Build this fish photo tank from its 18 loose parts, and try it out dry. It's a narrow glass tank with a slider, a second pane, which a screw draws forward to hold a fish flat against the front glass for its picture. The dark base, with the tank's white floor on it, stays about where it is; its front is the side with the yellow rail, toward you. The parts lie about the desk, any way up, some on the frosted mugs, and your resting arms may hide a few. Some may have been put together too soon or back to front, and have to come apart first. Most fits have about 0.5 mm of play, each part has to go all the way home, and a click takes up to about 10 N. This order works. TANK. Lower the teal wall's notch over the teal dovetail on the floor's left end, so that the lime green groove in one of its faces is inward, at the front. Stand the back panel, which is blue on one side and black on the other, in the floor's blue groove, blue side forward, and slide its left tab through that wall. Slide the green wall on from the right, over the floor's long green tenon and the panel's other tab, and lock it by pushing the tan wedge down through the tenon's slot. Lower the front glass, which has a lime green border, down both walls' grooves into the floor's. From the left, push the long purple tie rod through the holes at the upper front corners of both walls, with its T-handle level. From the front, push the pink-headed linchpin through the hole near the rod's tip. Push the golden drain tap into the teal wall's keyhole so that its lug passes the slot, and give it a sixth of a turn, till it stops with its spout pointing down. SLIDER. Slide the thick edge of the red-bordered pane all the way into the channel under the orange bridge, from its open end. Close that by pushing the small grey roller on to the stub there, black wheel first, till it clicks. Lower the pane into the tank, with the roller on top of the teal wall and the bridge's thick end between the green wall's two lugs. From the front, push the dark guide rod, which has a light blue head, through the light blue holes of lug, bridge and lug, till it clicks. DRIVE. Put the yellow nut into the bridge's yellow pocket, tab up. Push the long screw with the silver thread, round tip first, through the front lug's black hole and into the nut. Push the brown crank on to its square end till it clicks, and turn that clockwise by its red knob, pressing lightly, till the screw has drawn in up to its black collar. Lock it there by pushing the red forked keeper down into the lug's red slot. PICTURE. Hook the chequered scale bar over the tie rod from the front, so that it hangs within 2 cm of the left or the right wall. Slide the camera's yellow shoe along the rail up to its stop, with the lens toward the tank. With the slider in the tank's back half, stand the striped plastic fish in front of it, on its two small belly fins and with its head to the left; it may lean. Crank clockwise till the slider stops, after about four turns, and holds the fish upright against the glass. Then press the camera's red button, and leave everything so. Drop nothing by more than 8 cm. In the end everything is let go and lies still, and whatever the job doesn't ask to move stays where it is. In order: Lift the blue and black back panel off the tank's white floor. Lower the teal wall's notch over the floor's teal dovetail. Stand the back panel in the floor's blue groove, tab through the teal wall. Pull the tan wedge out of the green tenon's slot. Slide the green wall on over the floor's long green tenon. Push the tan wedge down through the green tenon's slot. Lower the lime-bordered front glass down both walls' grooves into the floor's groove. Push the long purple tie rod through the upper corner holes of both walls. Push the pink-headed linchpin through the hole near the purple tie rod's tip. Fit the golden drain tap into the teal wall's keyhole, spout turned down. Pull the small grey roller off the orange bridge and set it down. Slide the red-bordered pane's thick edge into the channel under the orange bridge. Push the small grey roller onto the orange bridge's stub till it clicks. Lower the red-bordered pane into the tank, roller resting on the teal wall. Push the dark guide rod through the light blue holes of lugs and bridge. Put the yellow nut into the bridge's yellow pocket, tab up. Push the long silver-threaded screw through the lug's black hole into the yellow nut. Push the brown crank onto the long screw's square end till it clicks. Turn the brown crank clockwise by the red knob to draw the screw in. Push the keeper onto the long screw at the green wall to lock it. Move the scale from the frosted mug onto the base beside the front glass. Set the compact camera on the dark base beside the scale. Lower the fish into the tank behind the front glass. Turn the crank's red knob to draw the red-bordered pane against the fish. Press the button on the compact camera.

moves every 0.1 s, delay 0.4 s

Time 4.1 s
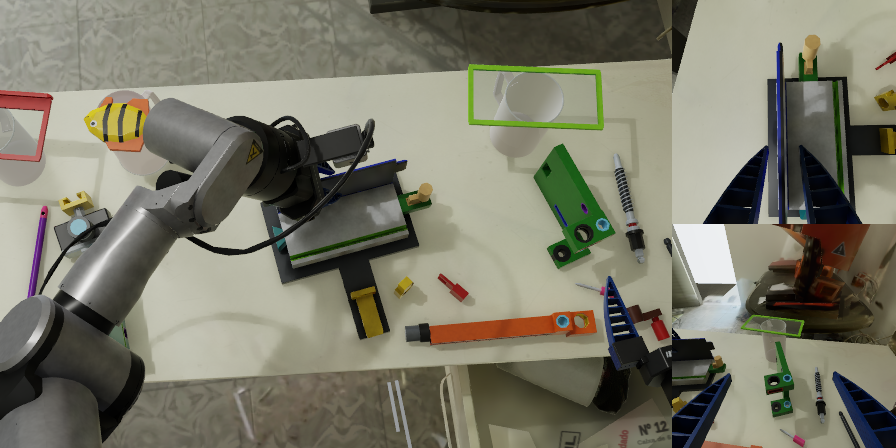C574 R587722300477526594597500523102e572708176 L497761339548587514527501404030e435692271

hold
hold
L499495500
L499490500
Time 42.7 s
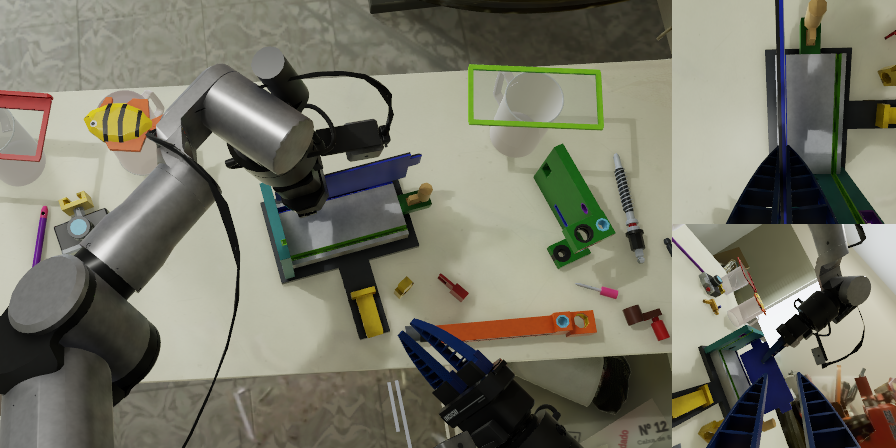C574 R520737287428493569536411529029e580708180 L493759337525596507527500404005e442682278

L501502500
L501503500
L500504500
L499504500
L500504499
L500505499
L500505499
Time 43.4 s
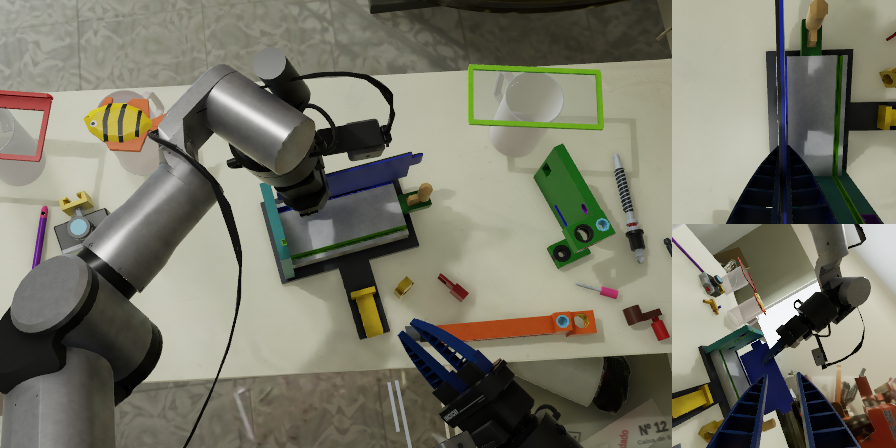C574 R520737287428493569536411529029e580708180 L493759338525596507527500404005e442682278

L499504500
L499503500
hold
hold
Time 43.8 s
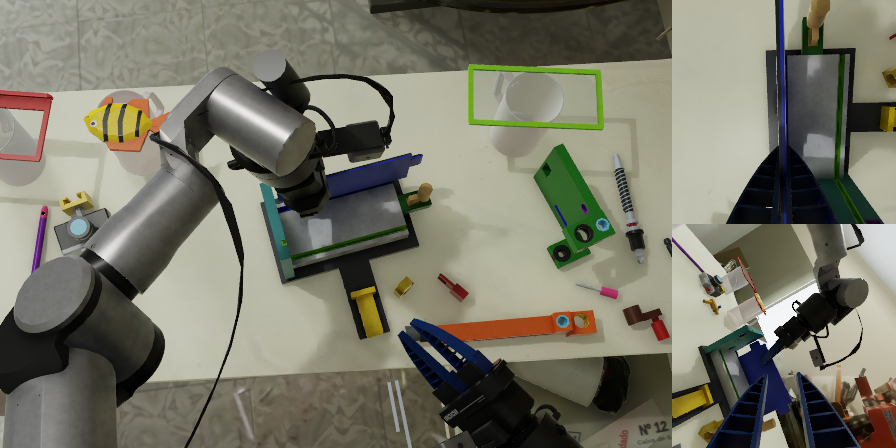C574 R520737287428493569536411529029e580708180 L493761338525596507527500404005e443683278

hold
hold
hold
L498500499
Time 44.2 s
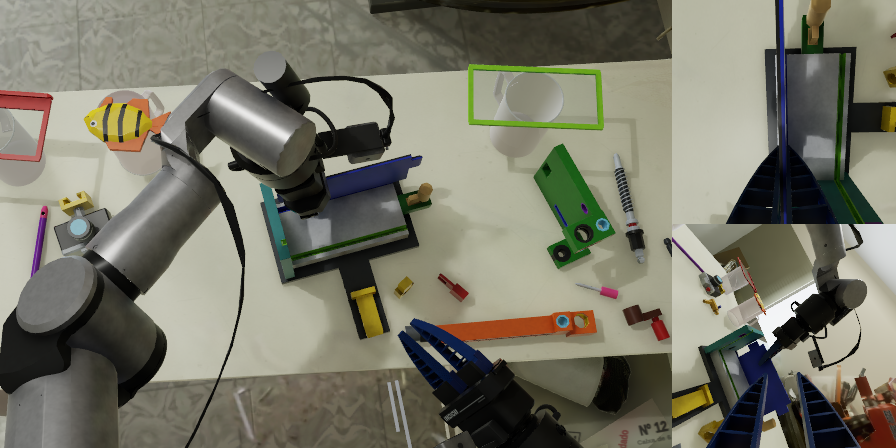C574 R519737287428493569536411529029e580708180 L493761338525596507527500404005e443683278

L497500499
L496500499
L494500499
L493500498
L493500498
L494500498
L495500499
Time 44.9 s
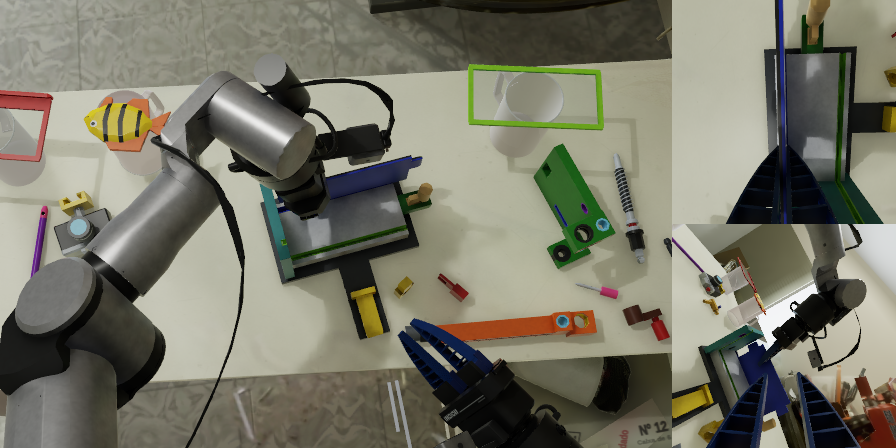C574 R519737287428493569536411529029e580708180 L493762338526596508527501404005e443684278

L495500499
L496500499
L496500499
L497500499
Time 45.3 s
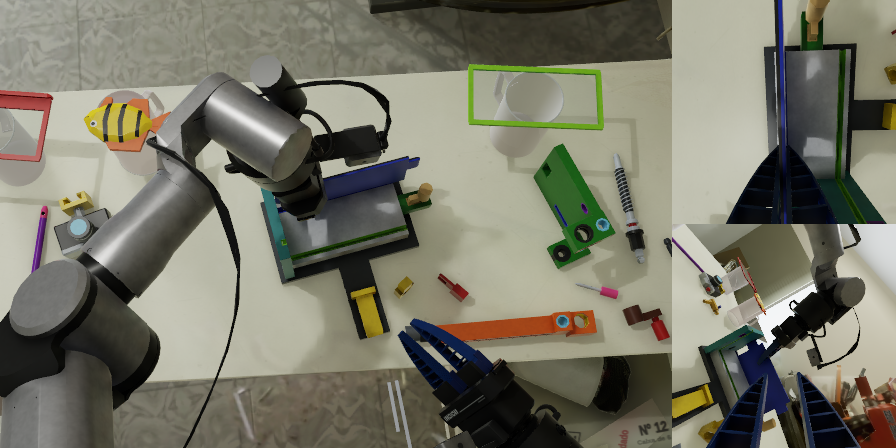C574 R519737287428493569536411529029e580708180 L493762337526596508527501404005e441684277

L498500500
hold
hold
hold
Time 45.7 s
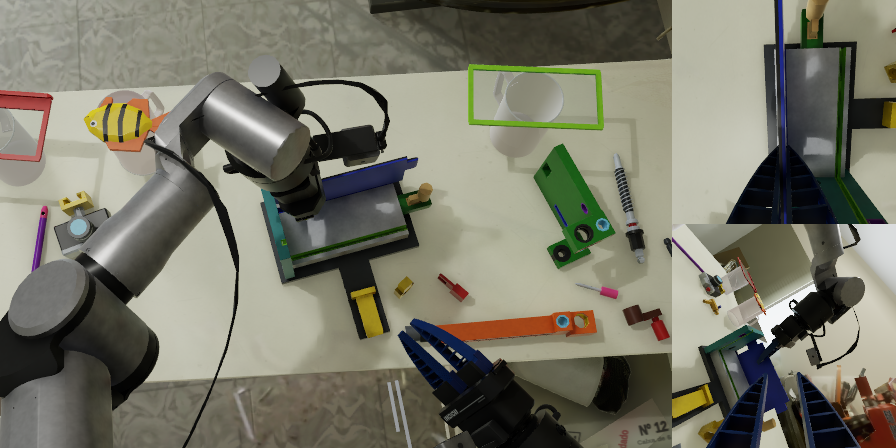C574 R519737287428493569536411529029e580708180 L492762337526596507527500404005e441684277

L498500500
L497500499
L496500499
L496500499
L496500499
L496500499
L497500499
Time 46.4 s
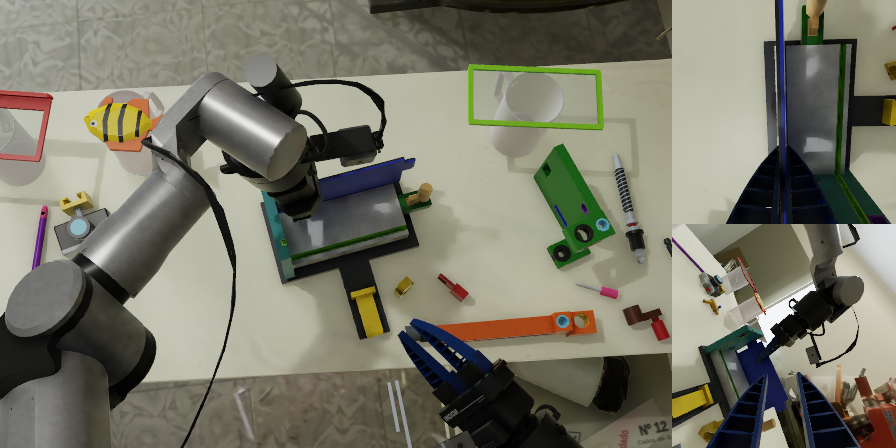C574 R519737287428493569536411529029e580708180 L491762337525596507527500404005e440684277

L497500499
L497500499
L497500499
L498500500
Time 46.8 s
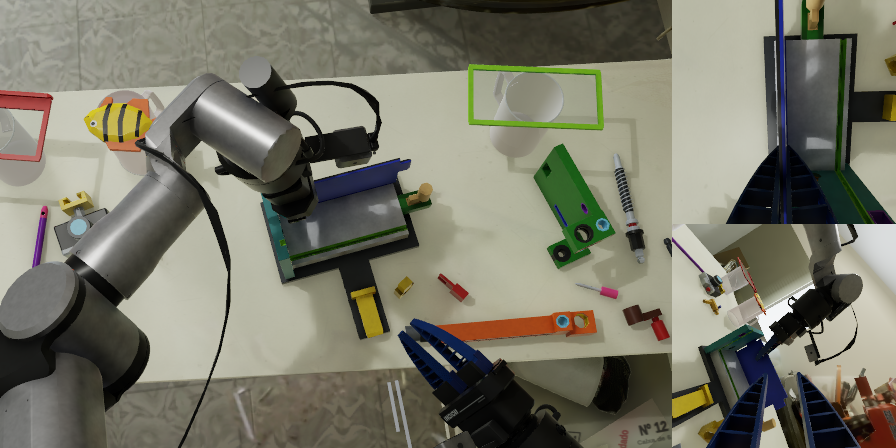C574 R519737287428493569536411529029e580708180 L489762336525596507527500404005e439684277

hold
hold
hold
hold
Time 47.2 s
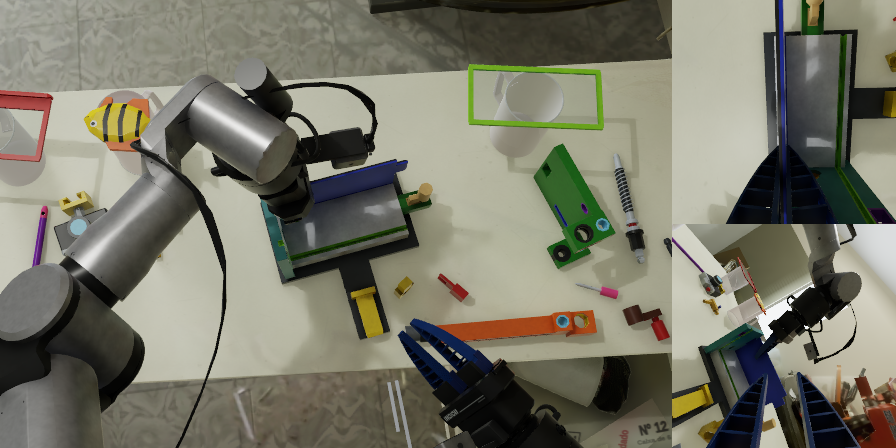C574 R519737287428493569536411529029e580708180 L488762336525596507527500404005e438684276

L499500500500500500524
L499500500500500500524
L500500500500501500517
hold
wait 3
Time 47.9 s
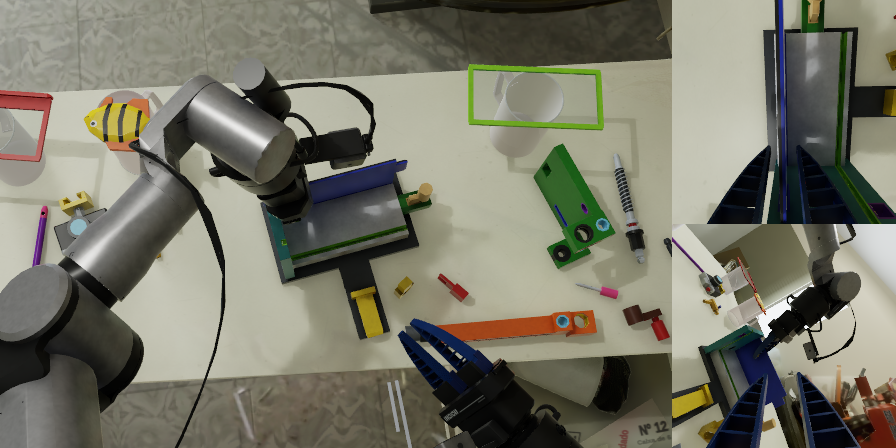C574 R519737287428493569536411529029e580708180 L488762336525597507527500404026e437684276

L499490500
L497480499
L494475500
L493476499501499500500
L501481502502495499514
L509487504503493499514
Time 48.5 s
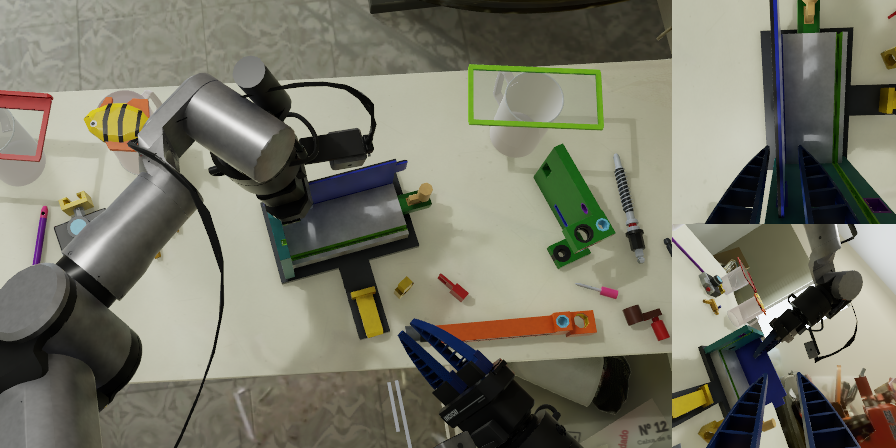C574 R519737287428493569536411529029e580708180 L488760335525597506526499403028e437684276

L521490503504489498507
L529491502505485496500
L540497497505482494500
L549502493506480493500
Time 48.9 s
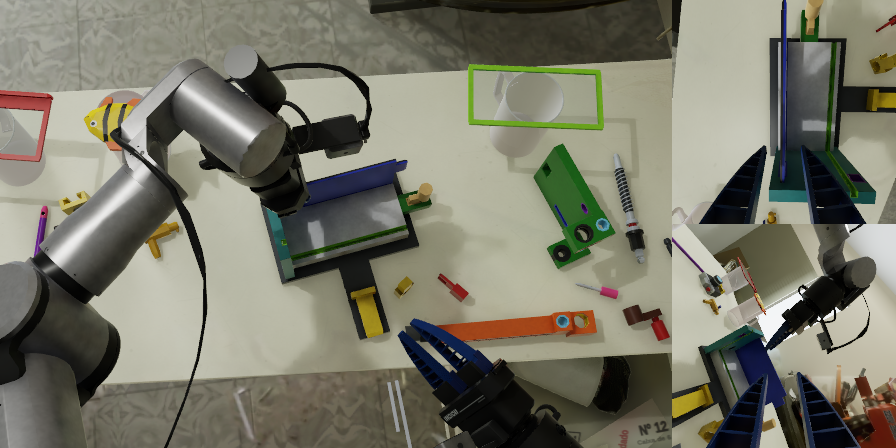C574 R519737287428493569536411529029e580708180 L487751336526596509531501405037e433681276

L552509492507480493500
L551515493508480492500e527531488
L546518493508482491500e528532485
L542519494507484491500
